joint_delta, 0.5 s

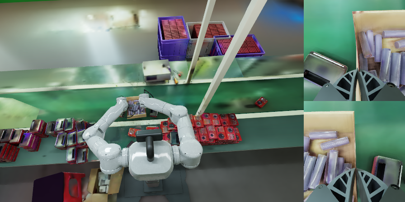R joints -20 -85 -5 -55 131 26 -58, 549 31 98, 38 1 -92, 2 -100 0, 3. L joints 42 -53 -29 -81 -109 43 57, 543 206 93, 40 1 -92, 4 -100 0, 8. Camera -190 -9 1378, 52 -2 -85, -6 -100 -2

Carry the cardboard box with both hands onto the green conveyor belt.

R507494498542492523530498 L474465504550516505491493
